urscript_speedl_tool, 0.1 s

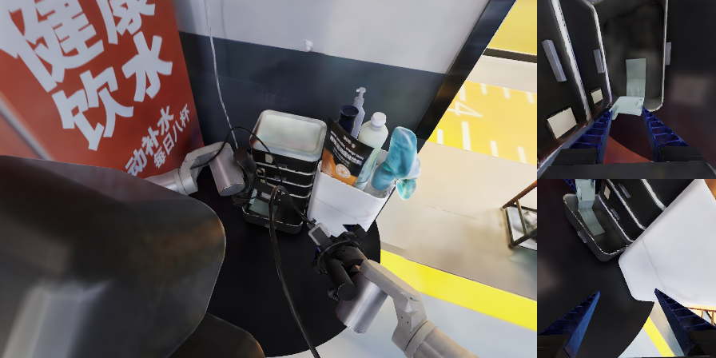R 181 743 342, -7 66 75, 73 -48 49, 99. L -59 783 523, 22 92 32, -33 38 -86, 55. Camera 895, 0 80 60, 100 0 0

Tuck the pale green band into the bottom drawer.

speedl(in_tool([0.000, 0.000, 0.000, 0.00, 0.00, 0.00]), a=5) # right
rq_move(7) # right
speedl(in_tool([0.088, -0.011, 0.051, 0.12, -0.36, 0.36]), a=5) # left
rq_move(152) # left
